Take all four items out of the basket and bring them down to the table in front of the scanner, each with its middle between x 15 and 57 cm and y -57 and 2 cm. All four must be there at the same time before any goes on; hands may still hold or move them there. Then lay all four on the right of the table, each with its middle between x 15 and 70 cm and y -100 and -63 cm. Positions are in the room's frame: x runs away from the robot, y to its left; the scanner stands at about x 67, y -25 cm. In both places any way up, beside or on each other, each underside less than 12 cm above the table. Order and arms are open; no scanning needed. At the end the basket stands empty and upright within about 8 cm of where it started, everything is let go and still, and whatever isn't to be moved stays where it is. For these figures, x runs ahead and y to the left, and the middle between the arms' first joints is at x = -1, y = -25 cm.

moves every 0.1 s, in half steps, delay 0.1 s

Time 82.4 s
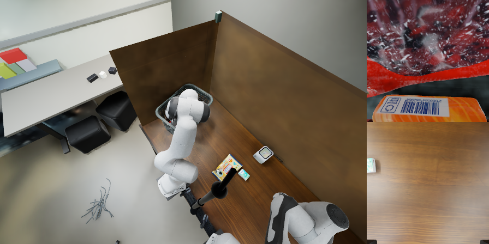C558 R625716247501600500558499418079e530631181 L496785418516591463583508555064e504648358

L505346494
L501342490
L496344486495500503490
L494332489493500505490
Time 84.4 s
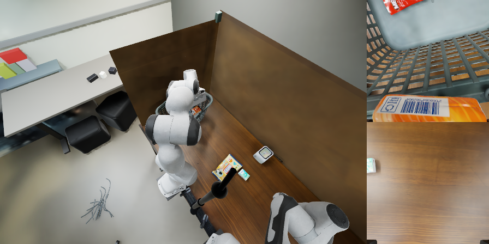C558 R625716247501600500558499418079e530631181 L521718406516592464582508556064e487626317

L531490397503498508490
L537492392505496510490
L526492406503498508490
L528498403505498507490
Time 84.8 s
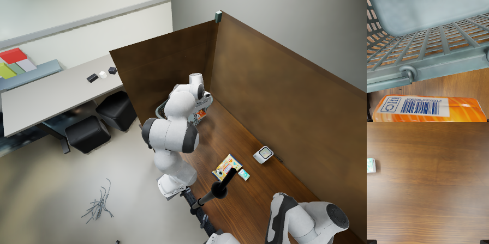C558 R625716247501600500558499418079e530631181 L529718397515592464582509557064e484625311

L528504403505496507490
L535510395506496508490
L526508406505496507490
L528514406503496505490
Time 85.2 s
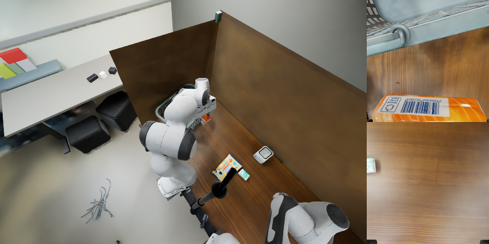C558 R625716247501600500558499418079e530631181 L536719390513593466581510557064e483624306

L528520406505496504490
L535526401505494504490
L526520412503494503490
L526526412502494501490
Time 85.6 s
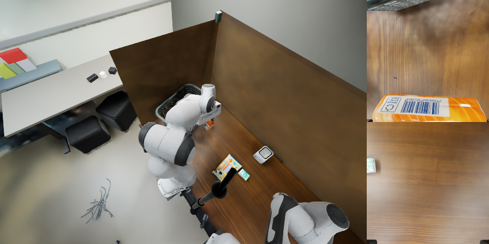C558 R625716247501600500558499418079e530631181 L544724380510594468581511557064e482624303

L528532413502494501490
L531542408502494501490
L522534419502494501490
L522538419502494501490
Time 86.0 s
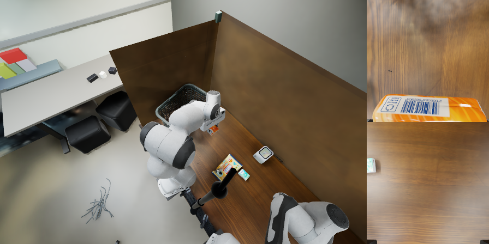C558 R625716247501600500558499418079e530631181 L551730372510595469581510558064e483624302

L522542422503494503490
L528550418503494503490
L520542428502494504490
L523548427499494504490
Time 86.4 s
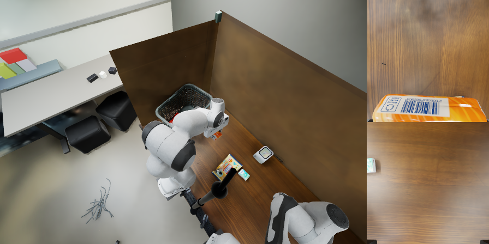C558 R625716247501600500558499418079e530631181 L557736364510595472580509559064e484624302

L526552430499494504490
L531560427500494506490
L522550437500496506490
L523554433500496506490
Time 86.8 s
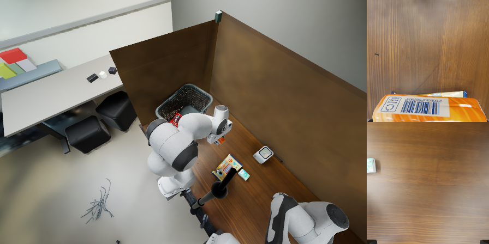C558 R625716247501600500558499418079e530631181 L562742358510596473580509560064e487624303

L526554433500494506490
L530560428500494506490
L519548438500494506490
L521550436500496506490
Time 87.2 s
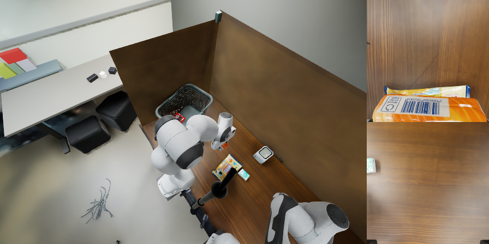C558 R625716247501600500558499418079e530631181 L569751349509596474579509560064e494625307

L522552435500494506490
L527556428500494506490
L518544439500496506490
L518546436500496506490
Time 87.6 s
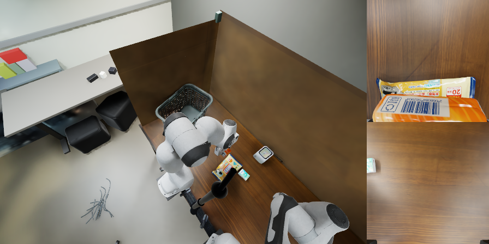C558 R625716247501600500558499418079e530631181 L574757342509596475579509561064e500626309

L522546435500494506490
L529546430500494506490
L531548421502494507490
L534550418502496507490
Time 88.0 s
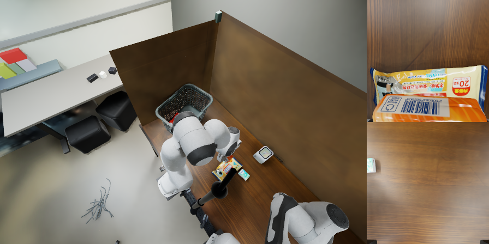C558 R625716247501600500558499418079e530631181 L579765333508597476578509562064e509628311

L530546425500496506490
L528544424502496504490
L527542423502494504490
L522534435502494504490
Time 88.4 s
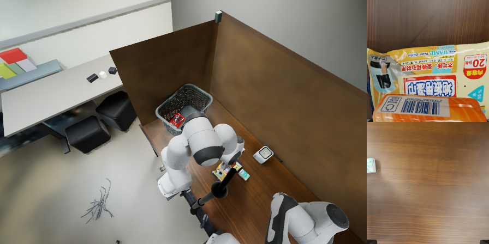C558 R625716247501600500558499418079e530631181 L585772322506597477578509562064e517631312

L522532429502494504490
L521534426502494504490
L514524441502496504490
L515526436502496504490
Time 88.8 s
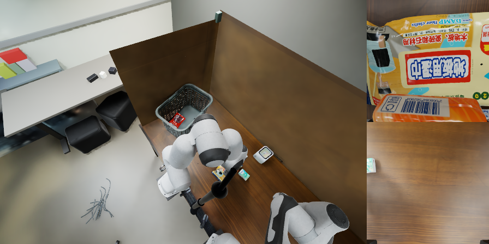C558 R625716247501600500558499418079e530631181 L589778312505597478577510563064e524634311

L516526435502496504490
L518530433502496504490
L518536433502496504490
L512528452
